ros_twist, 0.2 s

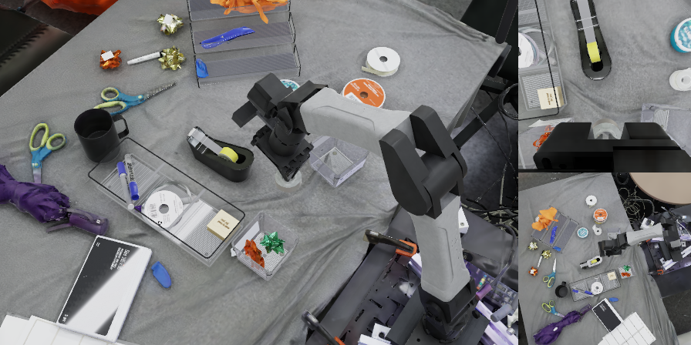R 389 -76 114, 25 -5 -97, -15 -99 1, 10. Camera 55 479 1151, 32 -43 -85, -80 -59 0

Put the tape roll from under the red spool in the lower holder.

twist: {linear: {x: -0.034, y: -0.121, z: 0.003}, angular: {x: -0.02, y: 0.01, z: -0.08}}
gripper: {position: 0.018}
